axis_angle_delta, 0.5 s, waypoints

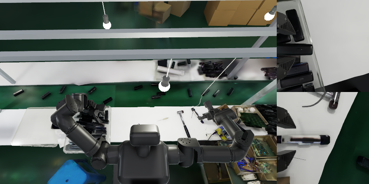R 378 -561 51, 31 15 -94, 44 -90 0, 52. L 356 332 109, -7 -24 -97, -97 23 1, 53. Camera -140 30 1341, 52 -1 -85, -2 -100 0

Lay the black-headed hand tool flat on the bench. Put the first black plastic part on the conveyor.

right position: 0.1 -0.1 -0.4; rotation: -0.26 -0.73 -0.64 0.1; gripper: 4.5
left position: -0.8 -0.5 -0.3; rotation: -0.93 -0.38 0.00 1.4; gripper: 5.4
